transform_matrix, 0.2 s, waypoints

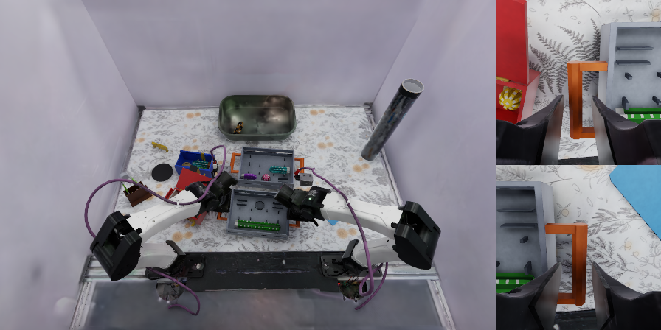R 171 -130 67, 49 -6 -87, -11 -99 1, 36. L 205 148 69, 49 -6 -87, -11 -99 1, 31. Camera -196 38 975, 54 1 -84, 0 -100 -1
right matrix: 0.867 -0.107 0.487 0.171 -0.087 -0.994 -0.064 -0.130 0.491 0.013 -0.871 0.067; gripper: 0.036
left matrix: 0.862 -0.112 0.494 0.205 -0.094 -0.994 -0.062 0.148 0.498 0.007 -0.867 0.069; gripper: 0.031

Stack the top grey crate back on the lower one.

right matrix: 0.869 -0.109 0.482 0.170 -0.088 -0.994 -0.065 -0.133 0.487 0.014 -0.874 0.059
left matrix: 0.871 -0.109 0.480 0.201 -0.103 -0.994 -0.039 0.152 0.481 -0.015 -0.877 0.057; gripper: 0.032
